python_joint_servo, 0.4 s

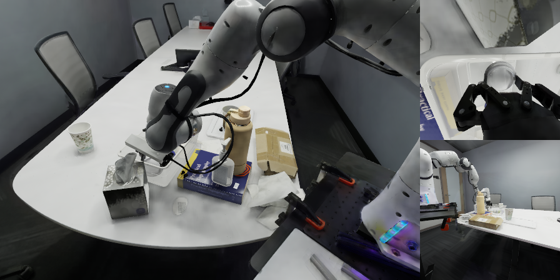R joints 16 66 -1 -86 7 167 75, 704 209 38, 23 12 -96, 89 38 26, 76. Camera 91 543 641, 56 -59 -58, -71 -70 3
arm.servo_j([0.286, 1.147, -0.013, -1.494, 0.119, 2.907, 1.312])
arm.gripper.move(0.076)

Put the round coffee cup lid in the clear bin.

arm.servo_j([0.297, 1.174, -0.031, -1.450, 0.097, 2.895, 1.344])
arm.gripper.move(0.035)
